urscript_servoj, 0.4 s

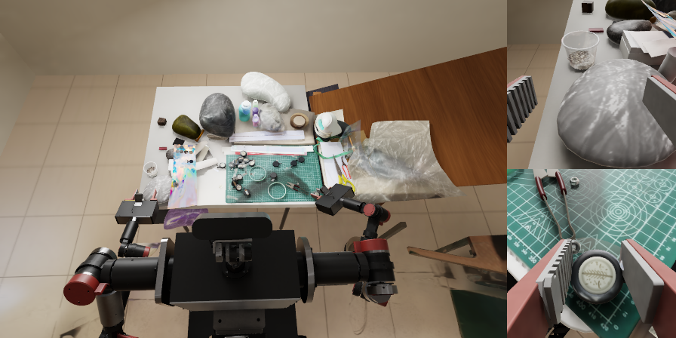R joints 95 -75 -67 -100 52 85 -55, 393 -346 23, 55 47 -69, 65 -76 0, 30. L joints -49 -88 106 -140 27 34 -19, 388 397 82, 92 -2 -40, -2 -100 0, 70. Camera -135 -26 1236, 48 -3 -88, -3 -100 2
servoj([1.6554, -1.3008, -1.1697, -1.7433, 0.9111, 1.4762, -0.9569]) # right
rq_move(146) # right
servoj([-0.8582, -1.5321, 1.8483, -2.4350, 0.4637, 0.6013, -0.3299]) # left
rq_move(0) # left

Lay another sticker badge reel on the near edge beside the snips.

servoj([1.6482, -1.3017, -1.1697, -1.7433, 0.9101, 1.4680, -0.9598]) # right
rq_move(106) # right
